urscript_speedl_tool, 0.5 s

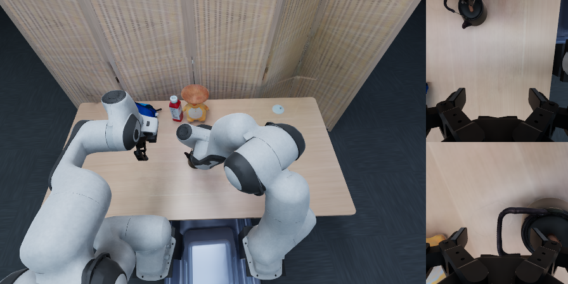R -70 1000 568, 15 93 35, -37 38 -85, 85. L -284 781 422, 2 100 1, 2 1 -100, 85. Camera 1100, 0 86 50, 100 0 0

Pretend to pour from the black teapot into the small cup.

speedl(in_tool([-0.001, -0.032, -0.135, 0.00, 0.00, 0.00]), a=5) # right
rq_move(1) # right
speedl(in_tool([0.000, 0.000, 0.000, 0.00, 0.00, 0.00]), a=5) # left
rq_move(0) # left
